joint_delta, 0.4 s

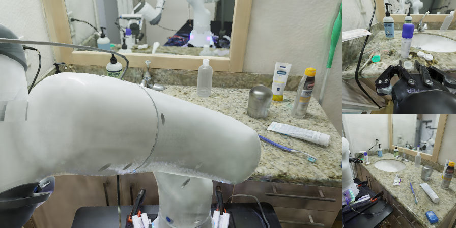R joints 143 57 -62 -137 -37 148 -45, 307 403 17, 91 -20 -37, -22 -98 -1, 50. Camera -402 46 577, 85 -3 -53, -3 -100 0

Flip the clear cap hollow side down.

R502498499497500500501459
